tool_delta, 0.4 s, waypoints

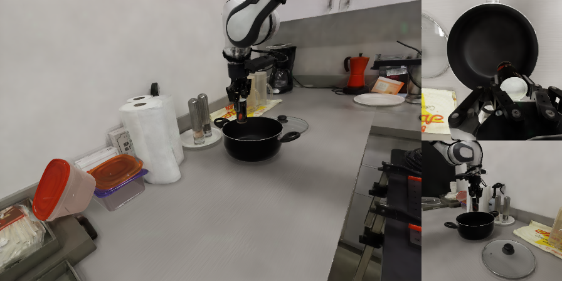R 86 240 754, 1 100 2, -65 2 -76, 41. Camera 437, -5 44 90, 99 12 0

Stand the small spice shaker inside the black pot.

R480478501497501496460
